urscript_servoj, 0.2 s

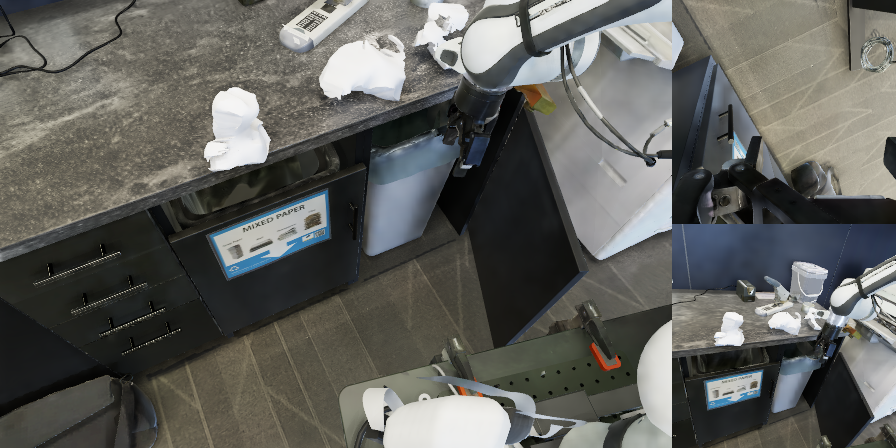R joints -39 37 39 -119 -18 137 -71, 533 31 -10, -18 19 -97, -97 14 21, 88. Camera 25 351 685, 51 -10 -85, -19 -98 0
servoj([-0.6836, 0.6421, 0.6726, -2.0777, -0.3166, 2.3988, -1.2359])
rq_move(0)

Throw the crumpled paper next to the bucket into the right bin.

servoj([-0.6042, 0.6347, 0.6822, -2.0112, -0.3033, 2.3324, -1.1418])
